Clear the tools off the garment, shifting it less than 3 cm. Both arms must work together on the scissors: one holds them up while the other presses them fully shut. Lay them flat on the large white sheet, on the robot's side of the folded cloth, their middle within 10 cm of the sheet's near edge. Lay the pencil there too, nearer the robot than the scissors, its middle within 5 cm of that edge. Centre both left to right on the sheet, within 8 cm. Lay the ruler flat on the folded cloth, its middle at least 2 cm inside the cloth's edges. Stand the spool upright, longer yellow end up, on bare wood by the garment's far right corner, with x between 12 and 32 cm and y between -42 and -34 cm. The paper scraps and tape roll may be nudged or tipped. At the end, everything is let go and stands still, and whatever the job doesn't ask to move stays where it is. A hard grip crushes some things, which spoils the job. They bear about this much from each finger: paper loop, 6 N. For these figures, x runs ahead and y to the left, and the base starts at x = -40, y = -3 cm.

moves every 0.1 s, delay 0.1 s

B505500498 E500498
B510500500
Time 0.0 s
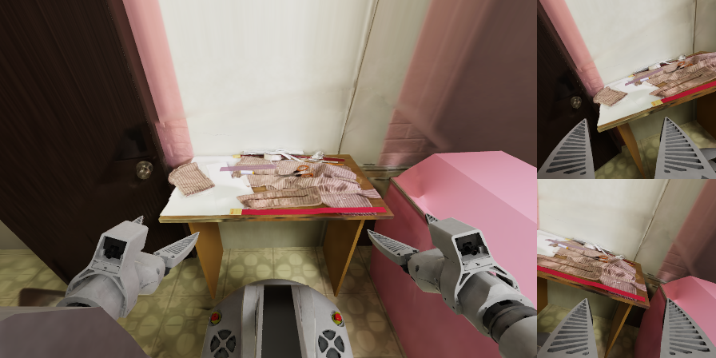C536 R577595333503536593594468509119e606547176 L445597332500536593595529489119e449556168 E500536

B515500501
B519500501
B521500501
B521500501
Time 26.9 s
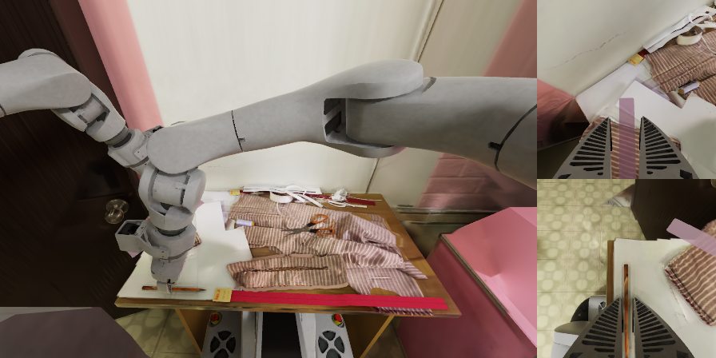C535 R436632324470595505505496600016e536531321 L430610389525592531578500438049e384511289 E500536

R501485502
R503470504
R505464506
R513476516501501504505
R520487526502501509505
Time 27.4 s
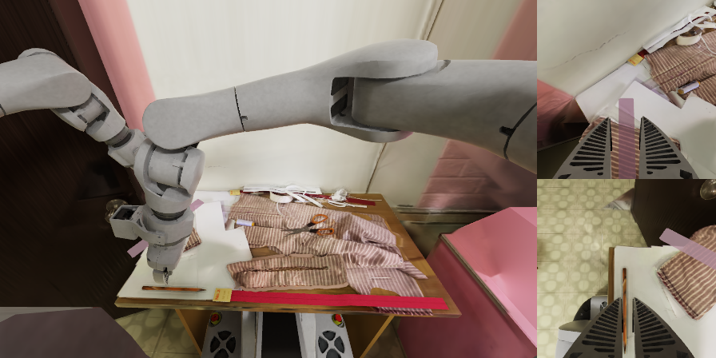C535 R437623326469595505506497600017e539527323 L430610389525592531578500438049e384511289 E500536

R520491529501502511500
R520494525500503511500
R522497528500503512500
R523499528500502511500
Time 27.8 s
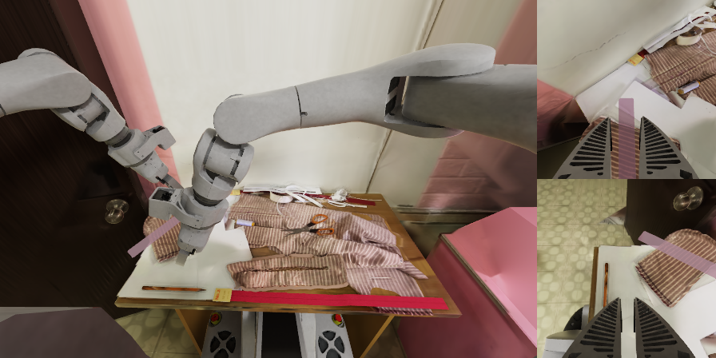C535 R446619338453588508508495600020e562529326 L430610389525592531578500438049e384511289 E500536

R525500528500502510507 Le500494499
R524499528500502511507 Le500493499
R524500528499503511500 L500495505
R524500528499503511505e545518482
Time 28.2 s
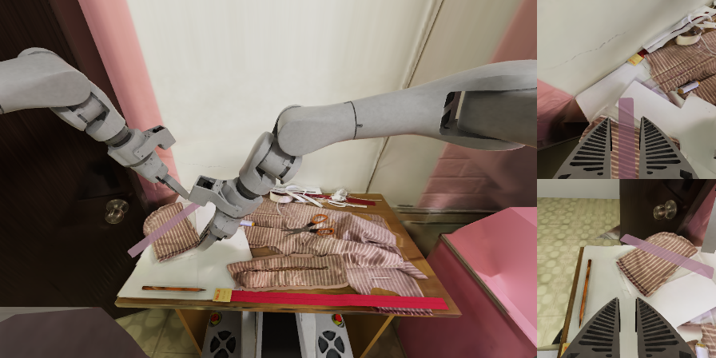C535 R454619348442581510510496599026e581533324 L430609389525592531578500438049e384510289 E500536

R523500529500503511500e541519480 L500503499
R523500527500503511500 L500502499
R523499527500502511500
R524500529500502511500
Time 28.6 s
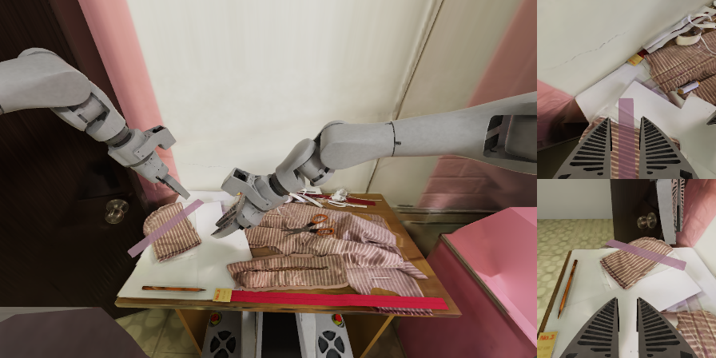C535 R464618360429570512513497599030e597540315 L430609389525592531578500438049e384509289 E500536

R524500530500503511500
R524502529500503511507
R524503528500503511507
R521503525500502510500e509521483 Le500494499
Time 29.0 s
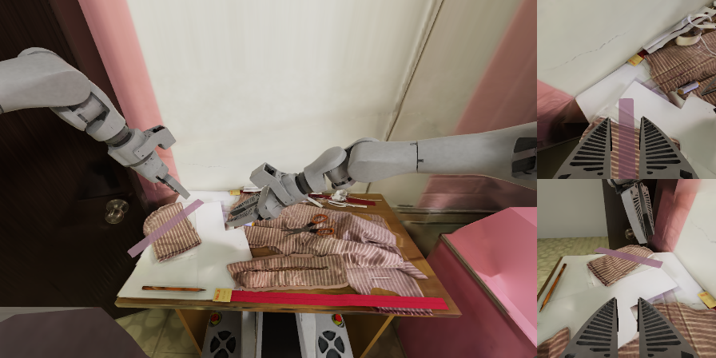C535 R472618370420559514516498599034e604544309 L430609389525592531578500438049e384509289 E500536

R515502518500502507500e504517488 Le500493499
R509511509500501504500 L500494505
R505513506
R503511506 L500503498
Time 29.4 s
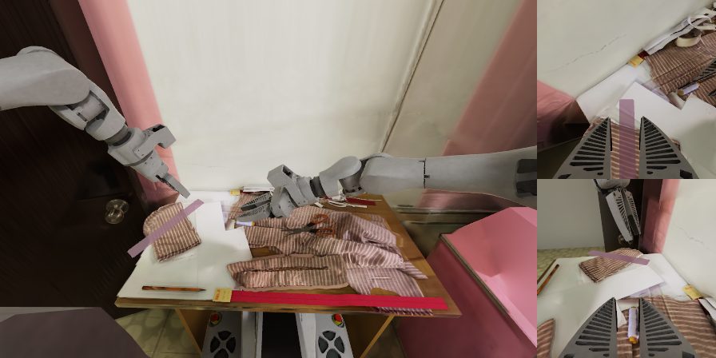C535 R477620376416552516518499598036e606550304 L430609389525592532578501438049e384508289 E500536

R502509504500501501500 L500503498
R501508503
R501507503500500501500
R501505503
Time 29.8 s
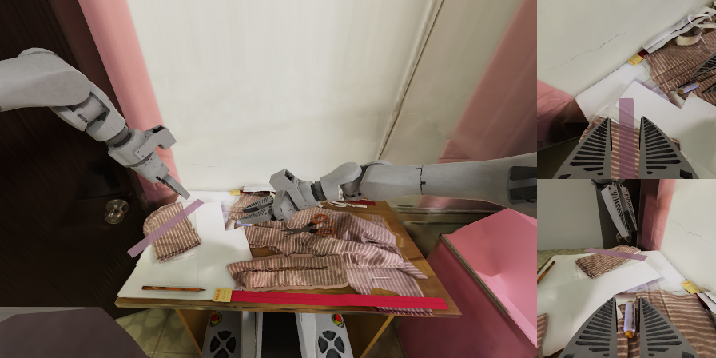C535 R478624378415551516518499598036e605553304 L430610389525592531578500438049e384508289 E500536

R501505502
R501504502 Le500494499
R501505502500500501500 Le500493500
R500504501 L499493505
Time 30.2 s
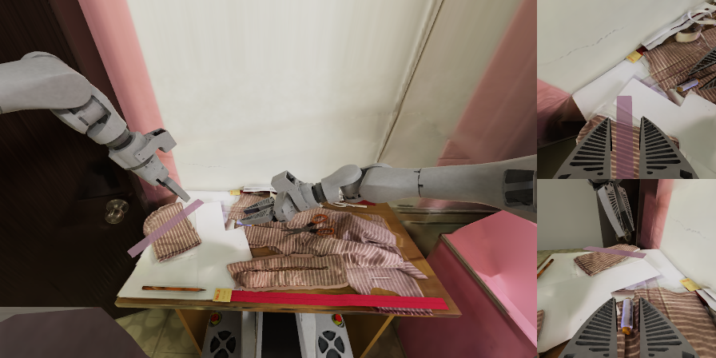C535 R479626378415550516518499598036e604554304 L430610388525592531578500438049e384507289 E500536

R499502500
L499503498
L499503498
hold
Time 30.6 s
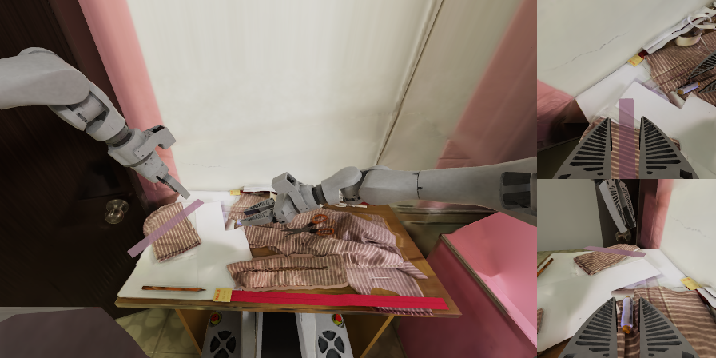C535 R479627378415550516518500598036e604555303 L430609389525592531578500438049e384506289 E500536

hold
hold
hold
R500502501500501500500
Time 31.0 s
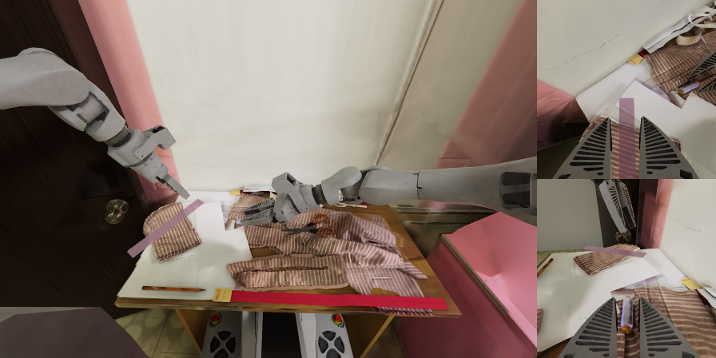C535 R479627378415550516518500598036e604555303 L430610389525592531578500438049e385506289 E500536

R500504501500503500500
R500505500500503500500
R501506498499502500500
R501507499499503500495
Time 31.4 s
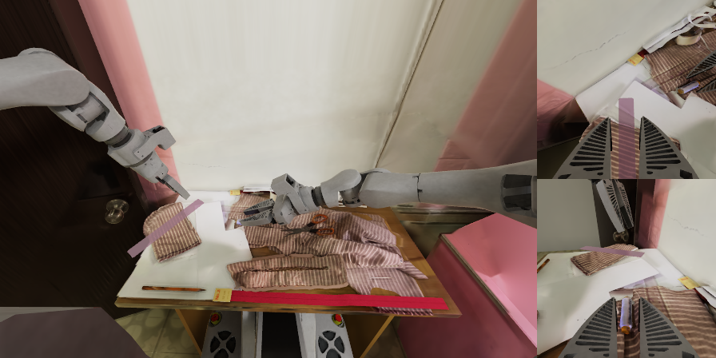C535 R479628379415549519521499598036e604555303 L430610389525592531578500438049e385506289 E500536

R501507499499503500495
R501507498499503500500
R501507499499503500500
R501507498
